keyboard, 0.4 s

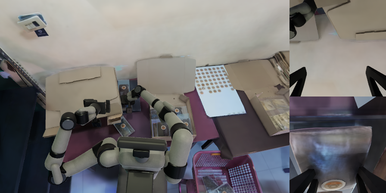R -143 1206 663, -31 94 12, -94 -29 -16, 50. L -237 848 479, 8 61 79, -100 4 7, 89. Camera 1263, 1 86 52, 100 -1 0

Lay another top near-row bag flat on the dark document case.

R> z16
